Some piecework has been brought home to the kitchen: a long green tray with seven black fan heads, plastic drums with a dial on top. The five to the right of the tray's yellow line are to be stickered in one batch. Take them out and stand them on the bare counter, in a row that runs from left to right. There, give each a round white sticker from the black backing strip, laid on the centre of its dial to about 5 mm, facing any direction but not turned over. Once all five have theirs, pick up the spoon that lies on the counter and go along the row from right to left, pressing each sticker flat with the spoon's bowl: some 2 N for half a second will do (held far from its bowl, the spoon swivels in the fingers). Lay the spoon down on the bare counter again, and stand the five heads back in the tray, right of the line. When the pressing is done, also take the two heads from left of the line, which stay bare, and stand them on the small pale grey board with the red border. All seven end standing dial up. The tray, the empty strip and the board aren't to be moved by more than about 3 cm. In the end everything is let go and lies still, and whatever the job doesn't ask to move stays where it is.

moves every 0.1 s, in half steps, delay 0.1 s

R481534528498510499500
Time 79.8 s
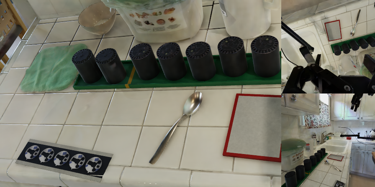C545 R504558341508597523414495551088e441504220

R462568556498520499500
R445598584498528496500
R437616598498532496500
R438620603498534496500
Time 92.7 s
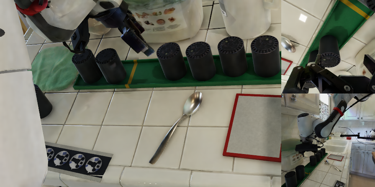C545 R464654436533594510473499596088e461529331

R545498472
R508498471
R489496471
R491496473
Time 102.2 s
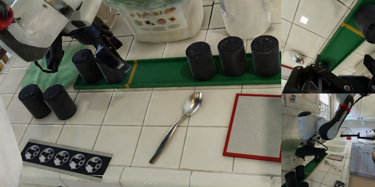C545 R449655427534593511473499596089e452524327

R634490480
R636490481498496503500
R635490483498496503500
R632496483498496503500
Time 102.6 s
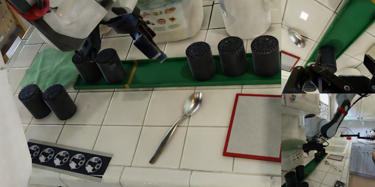C545 R471654428534593511472499596089e459523327

R631500485498496503500
R585504482496496505500
R541506483496496505500
R503508482496498505500
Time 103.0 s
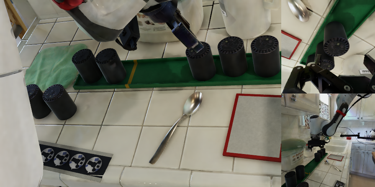C545 R491653429535593511472499596089e466523326

R487506485496498505500
R485506486496498505500
R488506486
R491504485
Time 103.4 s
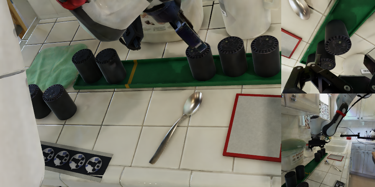C545 R491654428535593511471499596089e466523326

R494502488
R496500492
R499496494
R501494496
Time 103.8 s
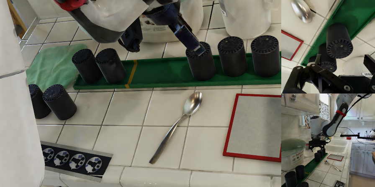C545 R490655427533594510471500596089e466523326

R502494497
R502494497
R501494498
R501496498
hold
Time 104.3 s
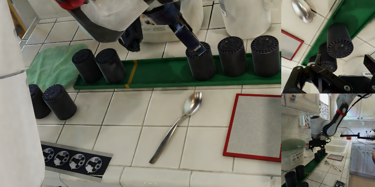C545 R490654427533594510471500596089e467523326

hold
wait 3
R500530500
R502560501
R502586501
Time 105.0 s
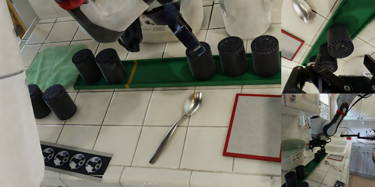C545 R489656426532594510470500595089e467524326

R505582506
R510566510
R512540517504502495500
R512520524505502494500
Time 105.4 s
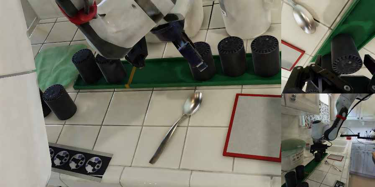C545 R489665424530595509470501595089e468527329

R512510524505502494500
R512508524503502492500
R511508521503502492460
R511508521503502492460
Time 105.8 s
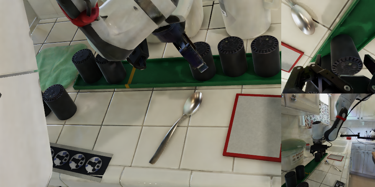C545 R489665424530595509470500595087e468528329

R509508517502502494460
R506508512501502496460
R502504507500502497460
R502502504500502497460
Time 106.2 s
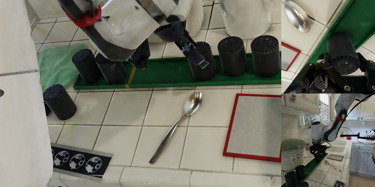C545 R490666426532594511470499595060e467529330

R503462502500502497460
R502424501500500497460
R475416493
R443418481
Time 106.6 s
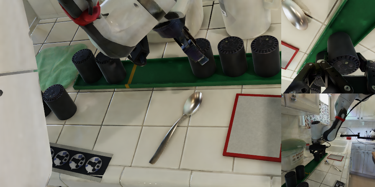C545 R490663428533594512471498596060e466528330

R415430469
R422452460495502504490
R420468453495502504490
R420478450495504504490
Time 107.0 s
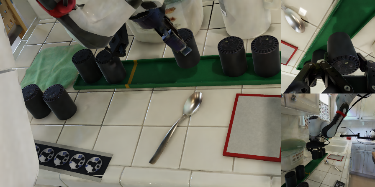C545 R481655429534593513469498595060e462524327

R411482451495504504490
R426482455495502504490
R423480456495502504490
R422478454495502504490
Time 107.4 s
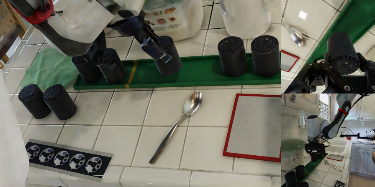C545 R467656427533593513469498595060e457522326

R413478453496504502490
R430478456496504502490
R426478455494502501490
R423478456494502501490
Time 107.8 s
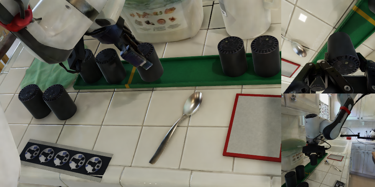C545 R456656425533593513470498595060e452522325

R413478455496502502490
R431478459495502504490
R429478458495504504490
R426478458494504501490
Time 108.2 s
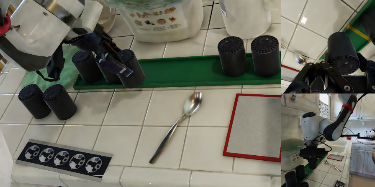C545 R445656423533593513469498595060e448521325

R416478458494504501490
R431478462
R426480465
R425482467
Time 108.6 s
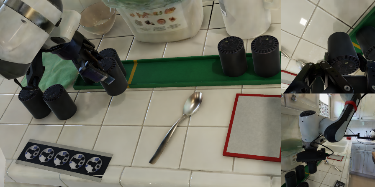C545 R432655419533593512470498595060e444521324

R416484468
R431486472
R430492473
R430498476
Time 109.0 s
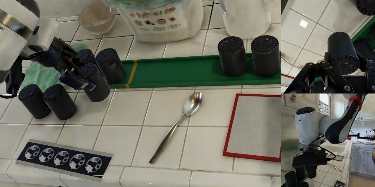C545 R422655417534593513470498595060e440521323

R445500480495502504490
R465520483495502504490
R484534488495502504490
R495538491494504501490
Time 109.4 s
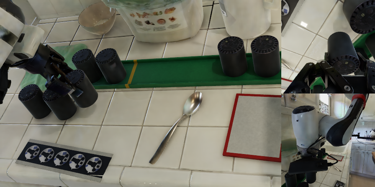C545 R415656415533593513469498595060e437523323

R496538495
R494532498
R494526501
R493518502
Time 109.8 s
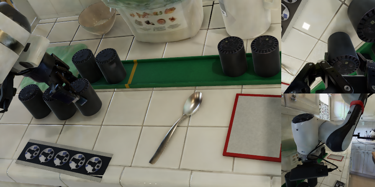C545 R415663413534594510471501596060e436526325

R495514504
R495512504
R496512502
R498510503
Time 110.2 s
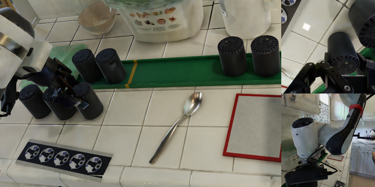C545 R415666414534594509472501596060e436528327

R498508503
R496504502
R496504502
R496504502
R496504502
R496504502
R496504502
R497504500
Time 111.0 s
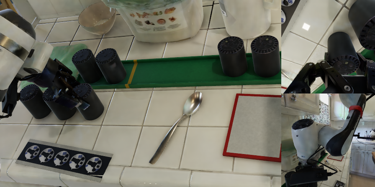C545 R415667414534594510471500596060e435529327

R497504500
R498504499
R498504499
R498504499
R498504499
R498504499
R498504499499498502528
R498502499499498502528
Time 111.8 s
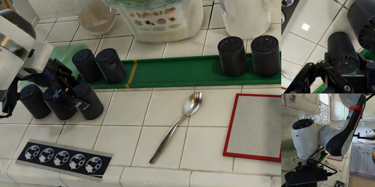C545 R415667414533594510471500596060e435529327

R498456499499498502528
R502404497500500500521
R539394502500500500512
R578398497
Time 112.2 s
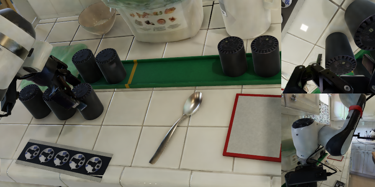C545 R414664416532594512471498596086e436528327

R621426490494500498500
R650452482491502498500
R656468482492500501500
R650474482493500502500
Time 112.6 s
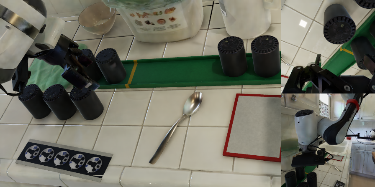C545 R429656420534593512471498596089e441523324

R645476483
R639474484
R636472484
R635470486
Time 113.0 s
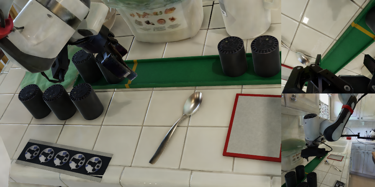C545 R452657422534593511471499596089e449521325

R637470487
R637472487
R635474489
R634476490
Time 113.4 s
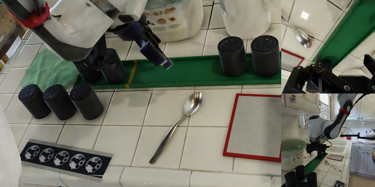C545 R476656424534593511471499596089e458521325

R633480492
R632482496
R632488503
R632496509
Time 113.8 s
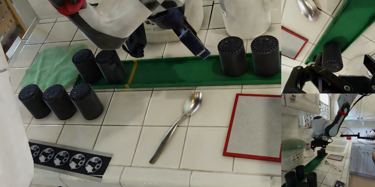C545 R495655423534593511471499596089e465521325

R591498510
R548498507
R512496504
R496490502
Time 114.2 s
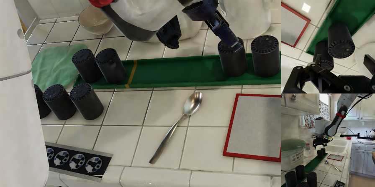C545 R510656424534593511471500596089e471524326

R493488499
R494486498
R495488496
R498488493
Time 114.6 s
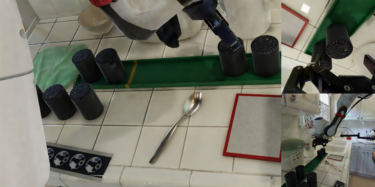C545 R509656426533594511471499596089e471524326

R500490490
R503492490
R502492491
R502494491
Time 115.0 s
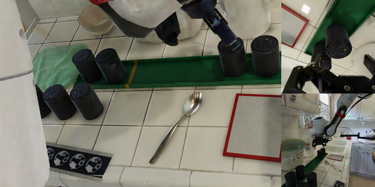C545 R509655425533594510470500596089e471524326

R501498493
R499500494
R498502496
R498502496
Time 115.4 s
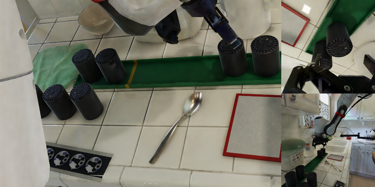C545 R509654425533594510471500596089e471523325

R498502496
hold
hold
hold
hold
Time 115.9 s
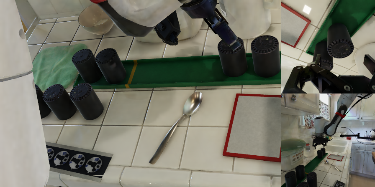C545 R509654424532594510471500596089e471523326

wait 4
R500530500
R502560501
R500586503
R504582508
R507566513
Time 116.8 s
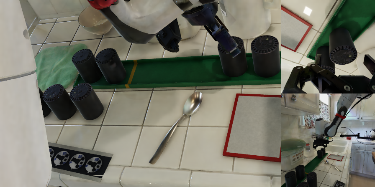C545 R508662422531595508470501595089e471525327

R511540519504502495500
R513522525505502494500
R512510527505502494500
R512508527505500494500
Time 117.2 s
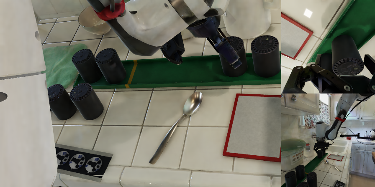C545 R508666421530595508470501595089e472528329

R512510524505500494460
R511510521505500494460
R510510520504500495460
R506508515502500497460
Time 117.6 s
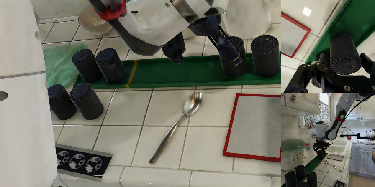C545 R509666423532594510470500596067e472529329

R503504510501500498460
R502500504501500498460
R502462501500502500460
R501422498500502500460
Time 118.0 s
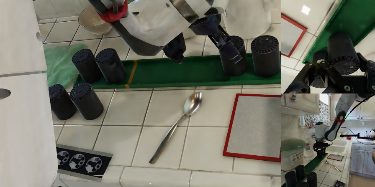C545 R509666425532594510470500595060e471530330

R473416492
R444416477
R414430464
R420452456493502502490
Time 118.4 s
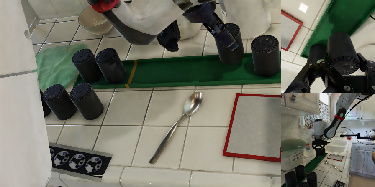C545 R507658428534593513470498595060e469526328

R416468448493502502490
R416476445495502504490
R410480443495502504490
R429480448
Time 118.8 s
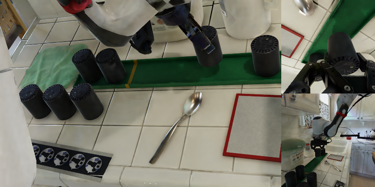C545 R492656426533594512470498595060e463522326

R427478451
R425476450
R416476448
R431476452
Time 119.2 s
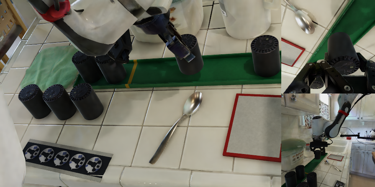C545 R482656423532594513470498595060e459521325

R427474451
R425474450
R416476448
R434476451
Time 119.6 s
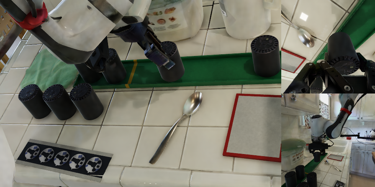C545 R470656421532594513470497595060e454519323

R431476452
R428476452
R418478449
R436478453
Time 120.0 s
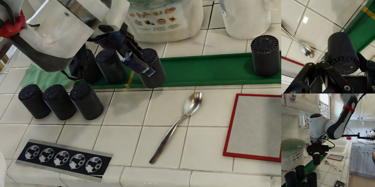C545 R458656419532594512470498595060e450518322

R431480452
R430480453
R421482452
R437480454
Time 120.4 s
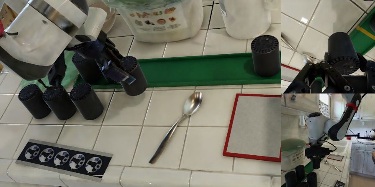C545 R446656416532594512470498595060e446518321

R436484455
R437488457
R455486463
R475506468
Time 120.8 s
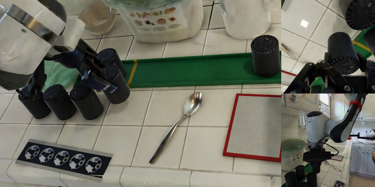C545 R434657413532594512470498595060e442518320

R494520475
R506528476
R508534481
R505530486
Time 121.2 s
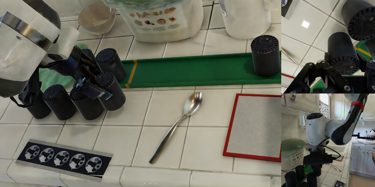C545 R433660411532594511471499596060e440519321

R503526492
R502518497
R500514500
R500512500
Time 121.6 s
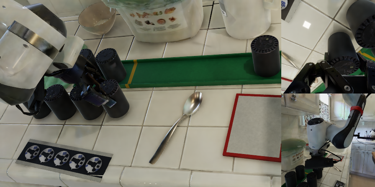C545 R433665409533594510471500596060e440521323

R500512500
R500510500
R500508500
R500504497
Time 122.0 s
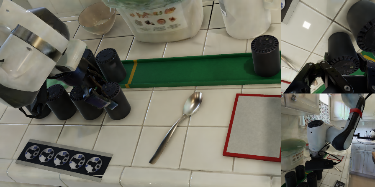C545 R433667410532594510471500596060e439523324

R500504497
R498504496
R500504497
R500504497
R500504497
R500504497
R500504497
R500504497
R500504497
R500504497
R500504497
R500504497
R500502497500500500528
R500502497500500500528
R500454497500500500528
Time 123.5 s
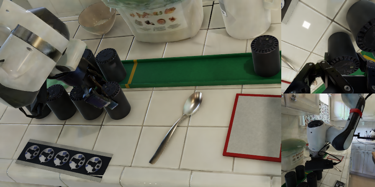C545 R433667410532594511471499596064e439523324

R501402496498500499521
R542388502500500500513
R583392501
R629420494
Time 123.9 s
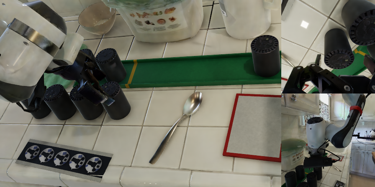C545 R434661412532594513470497595089e441521322

R657448490493502499500
R664464491494500501500
R659472494
R652472496
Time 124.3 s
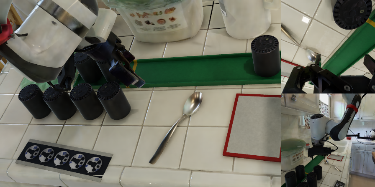C545 R457657414534593511472499596089e448517321

R648472498
R647472503
R646474504
R646478507
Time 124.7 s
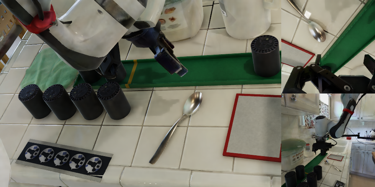C545 R482656415534593511471499596089e457517321

R647482513
R649484520
R650486525
R650492528
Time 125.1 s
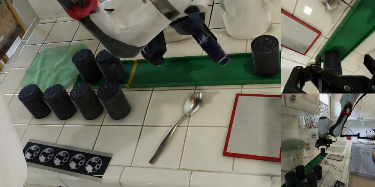C545 R505655415534594511471499596089e466518322

R652496529
R604496525
R556494523
R514492521
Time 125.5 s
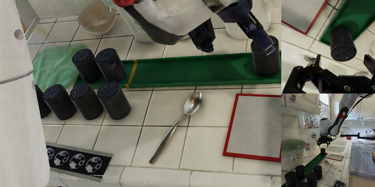C545 R527656416534593510472500596089e474522324

R492486519
R491484511
R501486498
R507492491
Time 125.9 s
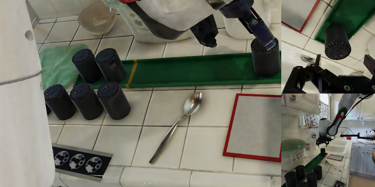C545 R526655420533594512470498595089e475524325

R507494488
R503494490
R499494492
R496494495
